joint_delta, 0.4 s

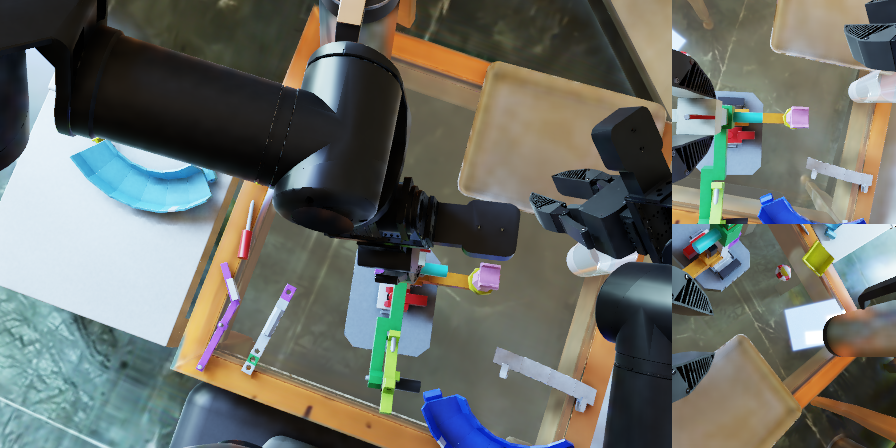R joints -7 -9 8 -99 46 44 79, 438 -163 245, 23 47 -85, 83 -56 -9, 30. L joints -71 23 -100 -104 74 64 12, 322 -26 249, 6 -25 -97, -99 -16 -2, 30. Camera 172 16 1086, 18 6 -98, 31 -95 0

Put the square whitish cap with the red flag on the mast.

R500500500500500500500501 L506497492510488491494470
